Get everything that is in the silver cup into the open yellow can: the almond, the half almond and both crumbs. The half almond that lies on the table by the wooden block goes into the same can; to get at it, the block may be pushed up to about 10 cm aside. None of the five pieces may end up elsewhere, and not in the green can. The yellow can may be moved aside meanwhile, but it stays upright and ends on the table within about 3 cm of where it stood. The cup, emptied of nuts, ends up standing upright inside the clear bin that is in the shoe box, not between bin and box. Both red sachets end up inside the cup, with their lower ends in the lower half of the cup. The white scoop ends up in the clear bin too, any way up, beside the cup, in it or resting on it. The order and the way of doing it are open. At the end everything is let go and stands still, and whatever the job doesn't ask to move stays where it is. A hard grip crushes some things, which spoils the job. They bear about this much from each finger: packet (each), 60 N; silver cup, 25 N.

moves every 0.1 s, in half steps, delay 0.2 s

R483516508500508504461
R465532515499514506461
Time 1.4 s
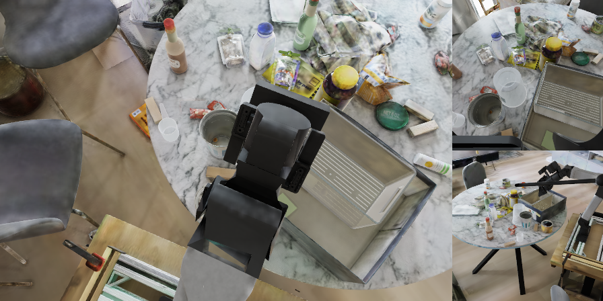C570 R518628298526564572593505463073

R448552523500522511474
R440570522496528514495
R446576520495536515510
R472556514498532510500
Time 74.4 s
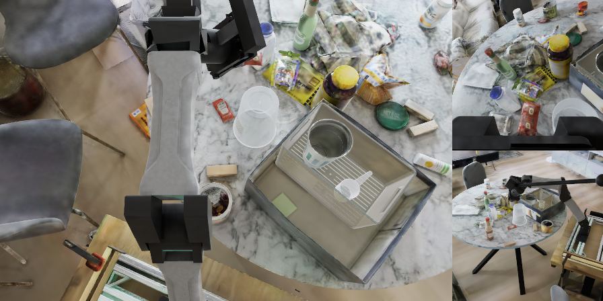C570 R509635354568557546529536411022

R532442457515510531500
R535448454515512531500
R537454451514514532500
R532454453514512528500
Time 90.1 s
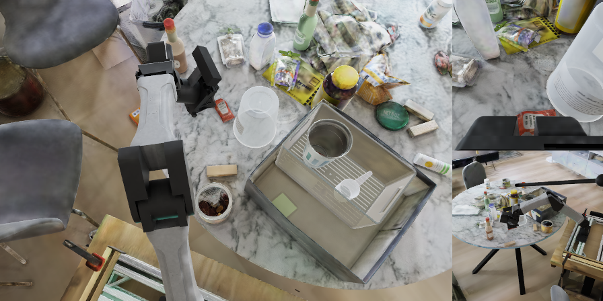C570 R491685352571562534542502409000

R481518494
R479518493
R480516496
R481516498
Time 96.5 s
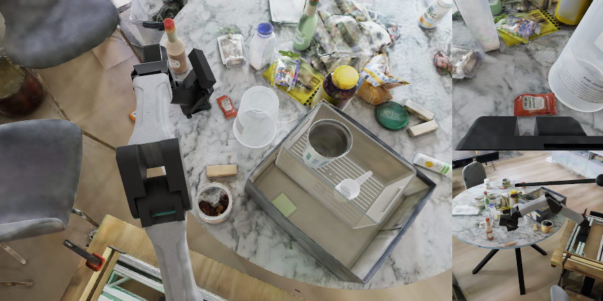C570 R489688352571563531540501408000

R467502505
R474502504
R481502503
R483502504
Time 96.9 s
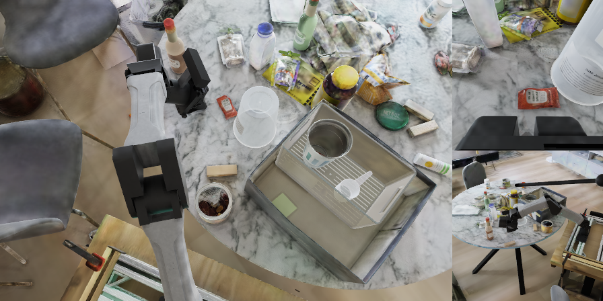C570 R486688353571563531540500408000

R483502504
R483502504
R485502504
R488502503
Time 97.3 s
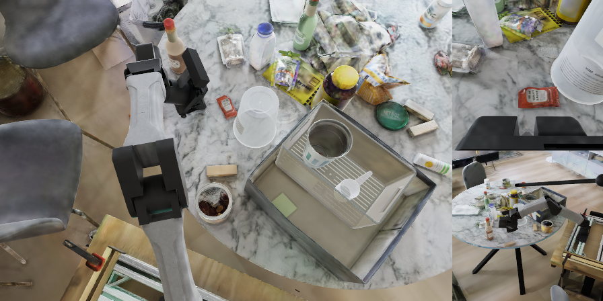C570 R486688353571563531540500408000

R492502503
R497502503
hold
hold
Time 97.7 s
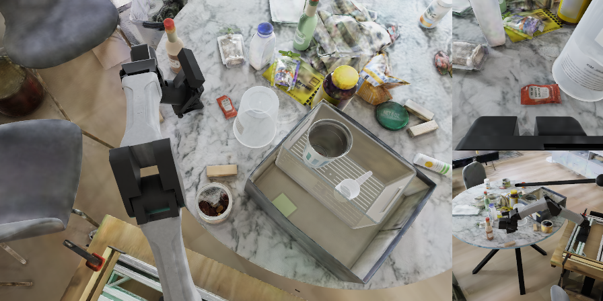C570 R484688353572562532541500409000

hold
R499474502
R499448502
R519428506502498501500
R543418506501496498500
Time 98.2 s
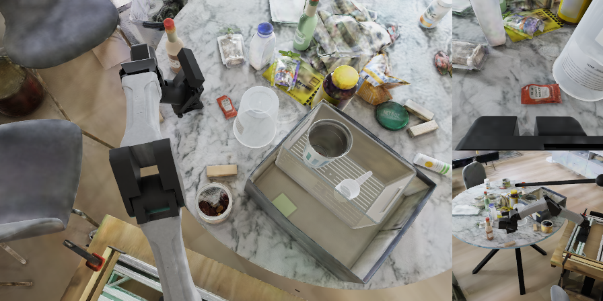C570 R483688353572562532541500409000

R571438507497496497532
R585442511500494496532
R589442517504496495521
R576440520509496495500
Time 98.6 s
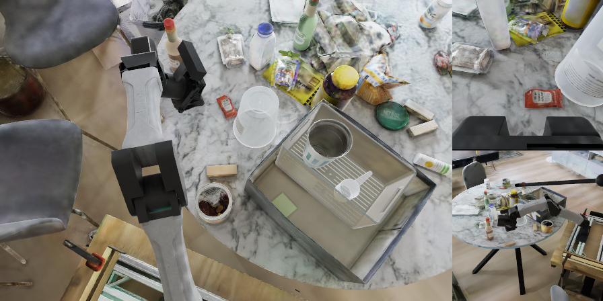C570 R486685354570563532543499410022

R551440522511494496500
R540446519510494498500
R530450515510494498500
R532450512510496498500
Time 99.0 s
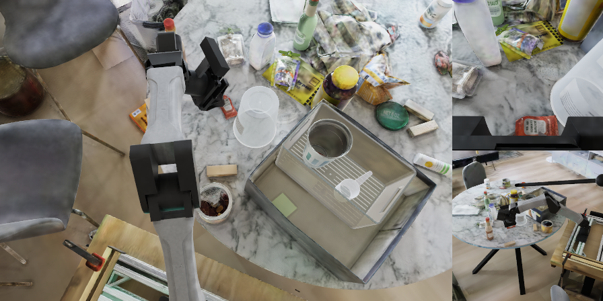C570 R497685356571563532543498410032

R533450510508496497500
R537448510510498498500
R539448510510500498500
R538450508510500498500
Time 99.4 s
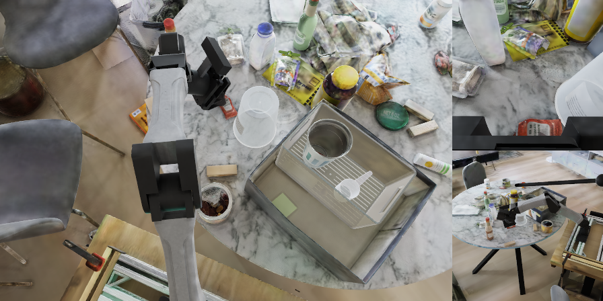C570 R498686358569564534546498411032

R532448507510500498500
R526448505508500497500
R523448503508500497500
R521448502508500497500
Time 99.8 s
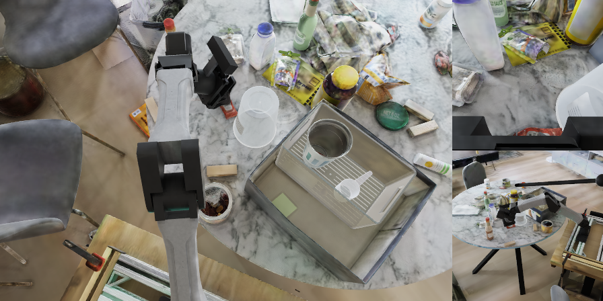C570 R500686359569564535546499411032

R521446502508500497500
R520448500508500497500
R520450500508502497500
R514460502508502497500
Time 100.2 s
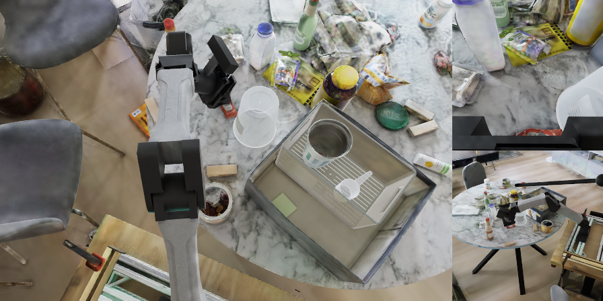C570 R501685359569564535547499412032

R507478503
hold
R500510496
R500512496
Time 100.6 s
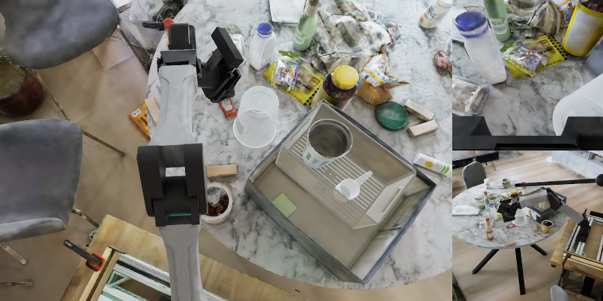C570 R503678360569562538546503411032

R500510496
R500510496
R500510496
R502510496
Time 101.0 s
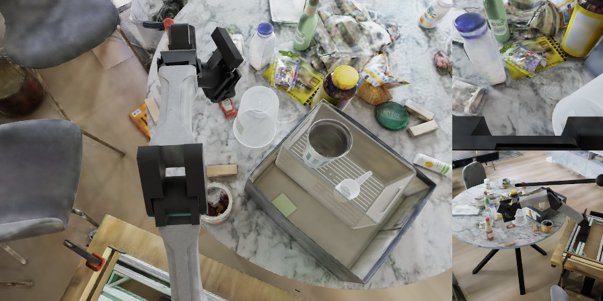C570 R503678360570561538546503411032

R502510496
R499510497
R499510497
R499510497
R500510496
R499510497
R499510497
R501508498
R501508498
R500506500
hold
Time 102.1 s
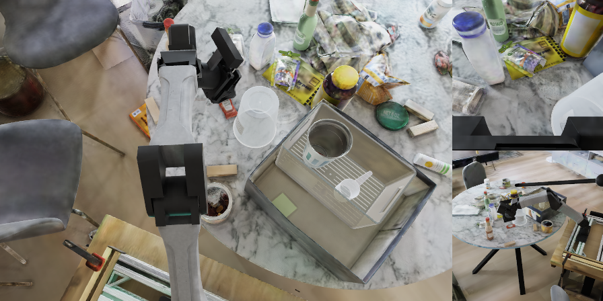C570 R504679359570561537546502411032

hold
hold
hold
hold
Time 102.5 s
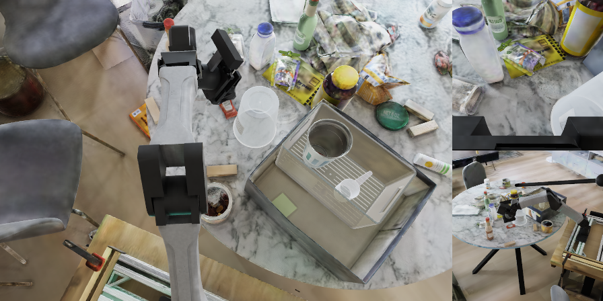C570 R504680359570561536546501411032

R501514503
R506526502
R506528502
R504528506
R503522512
R504520515
R505514513
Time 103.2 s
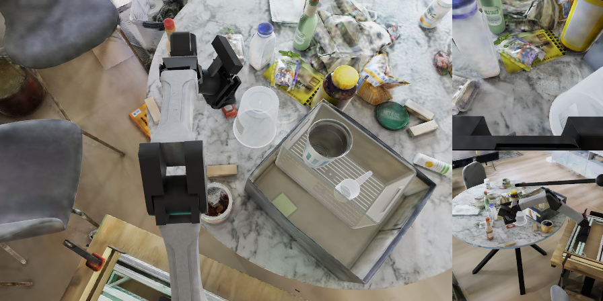C570 R504684358570562535546499411032

R506516511
R507516509
R507516509
R507516509
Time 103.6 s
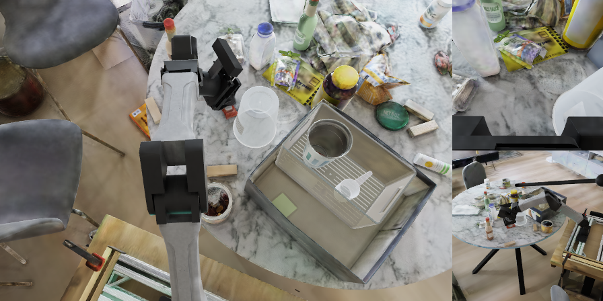C570 R504687358570562536546500411032

R505514509
R505508509
R505506509
R505506509
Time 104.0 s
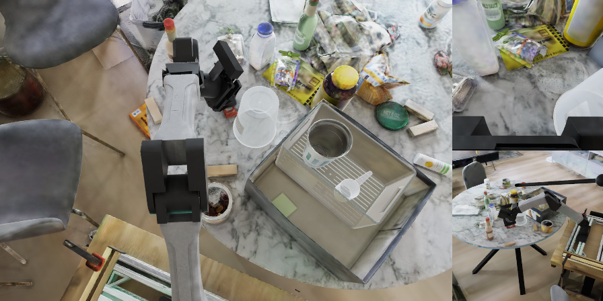C570 R504688358570561536546500411032

R505506509
R504506506
R504506506
R503506503
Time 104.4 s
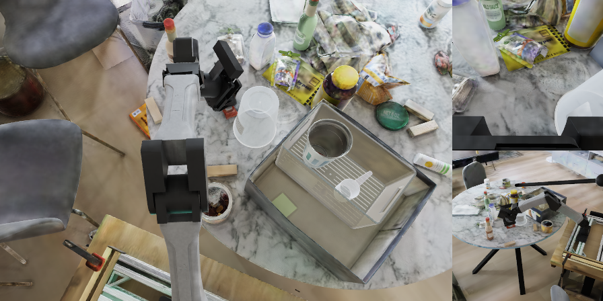C570 R504688359570561536546501411032

R503506503
R503506503
R488506497
R475506493
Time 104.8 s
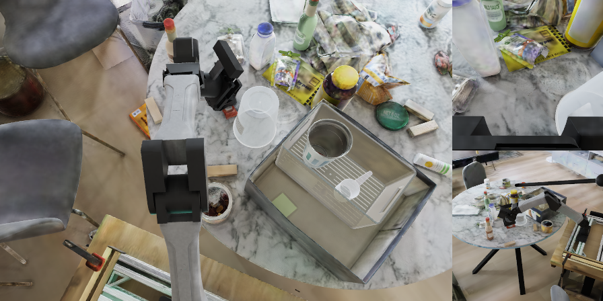C570 R505688359570561537546501411032

R462506488
R449506482
R442506479496498505500
R431506474493496506500
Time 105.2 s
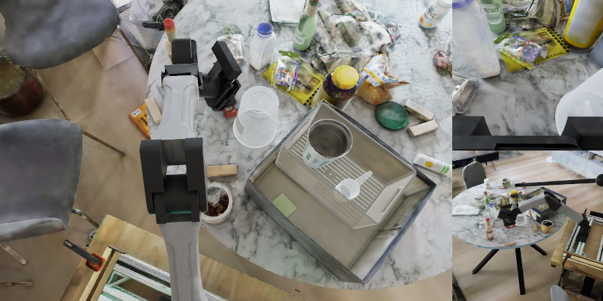C570 R505688359572558537544501410032

R432504475491492507500
R433504473492492509500
R438506473492494509500
R436504472489492510500
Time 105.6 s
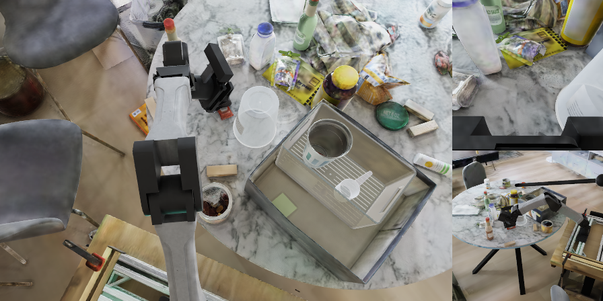C570 R501688359574556537543502410032

R436504472489492510500
R438504473488492512500
R439504474488492512500
R438504473488490512500
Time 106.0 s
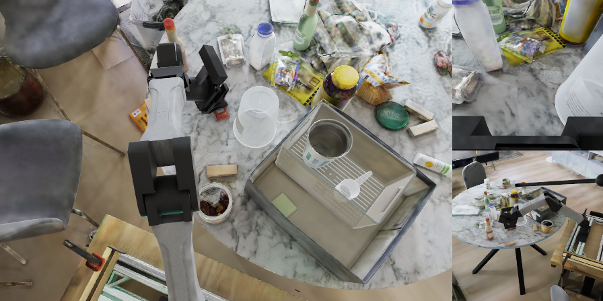C570 R499688358575555537542503409032

R438504473488490512500
R438504473488490512500
R439504474488490512500
R443504475488490512500
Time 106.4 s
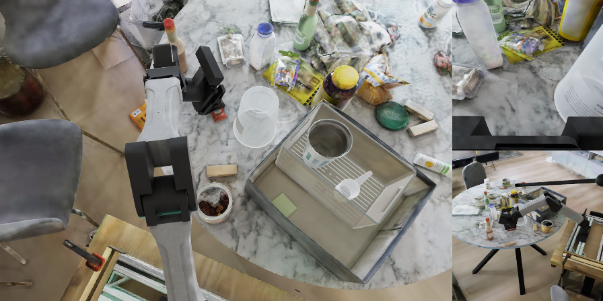C570 R497688357575555536542503409032

R447504477488490512500
R449504478488490512500
R449504478488490512500
R449504478488488512500
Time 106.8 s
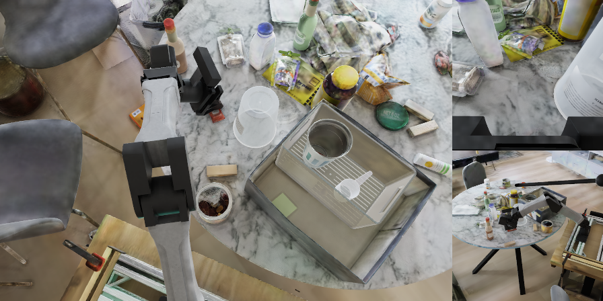C570 R496688357576554536541503409032

R449504478488488512500
R454504480488490512500
R466504483489492510500
R483504488491496507500
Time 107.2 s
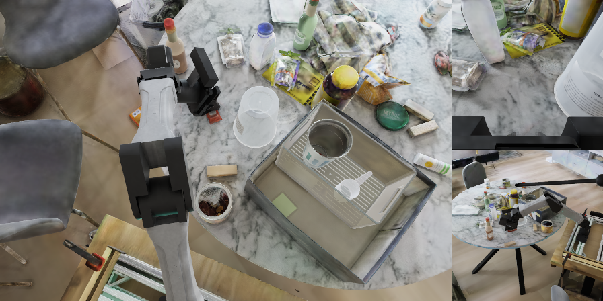C570 R493688356574556537543503410032

R491504492493496506500
R492504492493496506500
R494504493494498504500
R494504493494498504500
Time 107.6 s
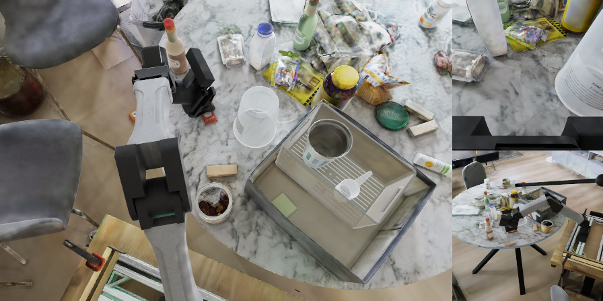C570 R490688355572558537544502410032

R496504494495498502500
R498504495
R500504496
R500504496
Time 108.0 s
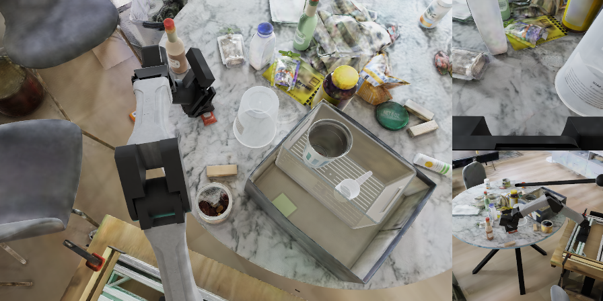C570 R490688355571560537545502410032

R502476496
R505450498
R507414494498492499500
R516380498502488494500
R528350497514478489525
R533332495521470487525
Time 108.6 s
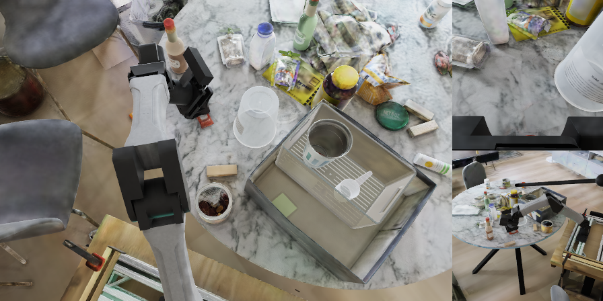C570 R486687351566566535549497413032

R538362503523478486515
R533386519530472487500
R532416523530468487500
R533442504525460487500
